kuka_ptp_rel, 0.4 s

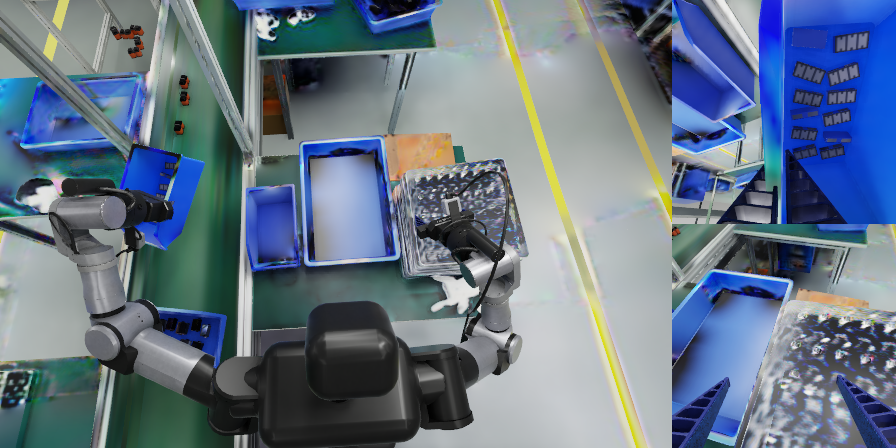R joints -18 -46 -27 -131 -59 90 -82, 442 -320 315, 78 22 -58, 26 -96 -1, 103. L joints -64 82 -13 -68 85 97 -69, 488 439 399, 42 -13 -90, 41 91 6, 8. Camera 75 -1 1278, 34 -2 -94, -7 -100 0

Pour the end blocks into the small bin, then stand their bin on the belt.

L: PTP_REL {A1 0.59, A2 0.44, A3 1.87, A4 -0.91, A5 0.20, A6 0.16, A7 1.01}
L: GRIP(0.0)
